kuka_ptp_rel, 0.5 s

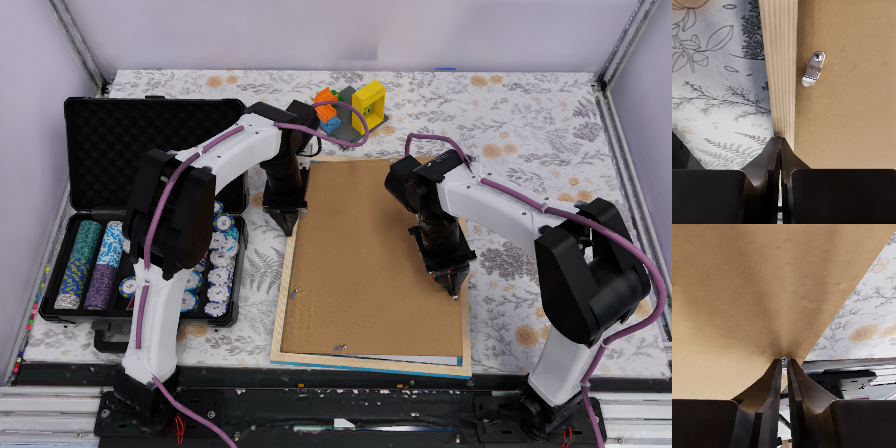R joints 35 100 71 -70 8 22, 204 -174 76, -4 -20 -98, 24 -95 19, 7. L joints -27 127 100 -64 3 -21, 339 111 33, -2 -5 -100, -10 -99 5, 0. Camera -186 -5 929, 51 3 -86, 2 -100 -2

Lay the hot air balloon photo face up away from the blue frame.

R: PTP_REL {A1 4.32, A2 6.89, A3 15.01, A4 -15.88, A5 5.20, A6 5.87}
R: GRIP(0.0)
